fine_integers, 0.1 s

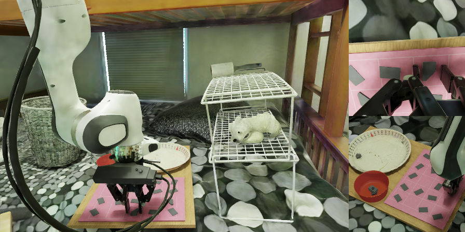R 417 47 36, 0 0 -100, -79 61 0, 36. Camera 225 -512 488, 50 82 -29, 85 -53 -4
41671,4695,3571,-13837,28165,29,3569

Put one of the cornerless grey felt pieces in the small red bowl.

41478,4538,3248,-13877,28139,9,3581
